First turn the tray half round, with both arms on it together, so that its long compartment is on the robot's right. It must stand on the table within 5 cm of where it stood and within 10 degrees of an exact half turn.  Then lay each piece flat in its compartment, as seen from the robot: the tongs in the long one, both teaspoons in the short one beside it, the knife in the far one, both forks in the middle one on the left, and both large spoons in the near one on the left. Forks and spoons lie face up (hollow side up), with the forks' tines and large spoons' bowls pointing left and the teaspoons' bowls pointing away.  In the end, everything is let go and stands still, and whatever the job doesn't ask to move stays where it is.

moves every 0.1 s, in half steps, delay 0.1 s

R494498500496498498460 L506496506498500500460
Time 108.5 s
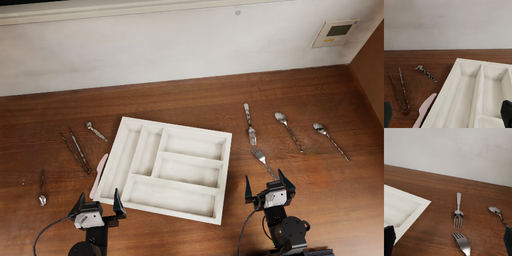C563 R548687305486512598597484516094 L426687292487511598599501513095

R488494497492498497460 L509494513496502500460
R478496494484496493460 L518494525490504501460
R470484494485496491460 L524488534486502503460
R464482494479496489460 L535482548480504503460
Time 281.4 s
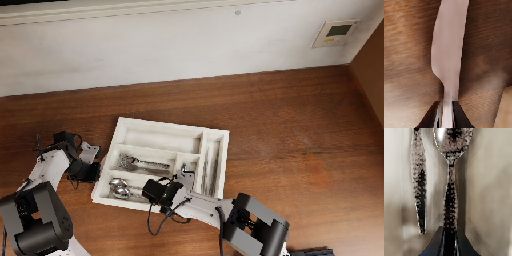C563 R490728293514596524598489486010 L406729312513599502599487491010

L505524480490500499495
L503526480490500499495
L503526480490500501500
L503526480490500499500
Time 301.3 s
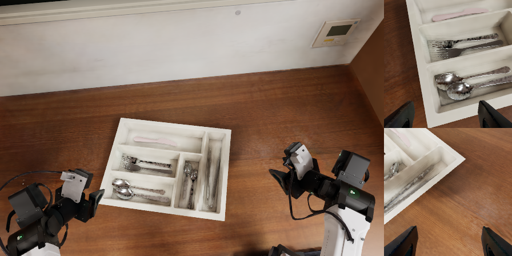C563 R556678308451565559578502563056 L422686294527571564593497464056

L510442507520502501500
L510444507520502501500
L508452503518502501500
L506468502512500501500
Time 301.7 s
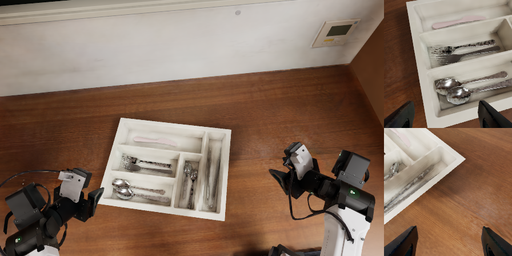C563 R556678308451565559578502563056 L423682295528568568593499463056

L502484500506500498500
L500496500
hold
hold
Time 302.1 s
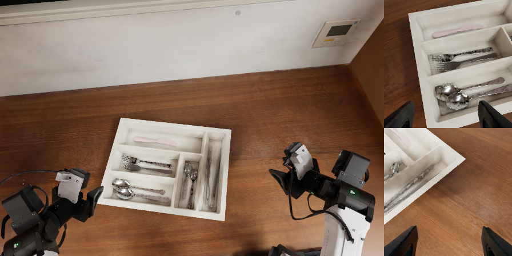C563 R556678308451565559578502563056 L424679295528565570593499463056

hold
hold
hold
hold
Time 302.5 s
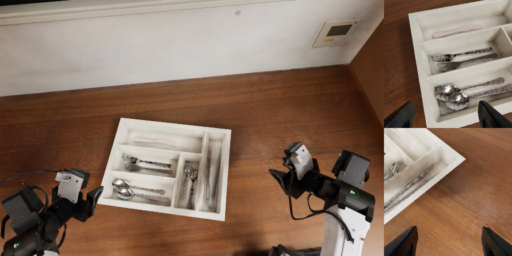C563 R556678308451565559578502563056 L424679295528565570593499463056

hold
hold
hold
hold
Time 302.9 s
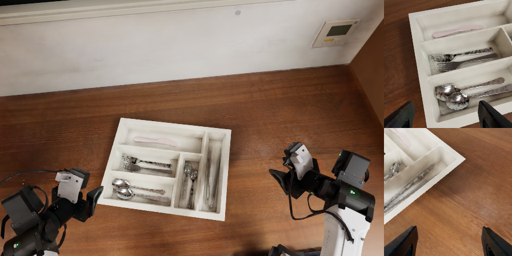C563 R556678308451565559578502563056 L424679295528565570593499463056

hold
hold
hold
hold
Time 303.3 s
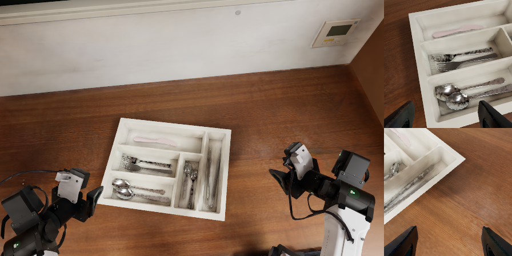C563 R556678308451565559578502563056 L424679295528565570593499463056

done
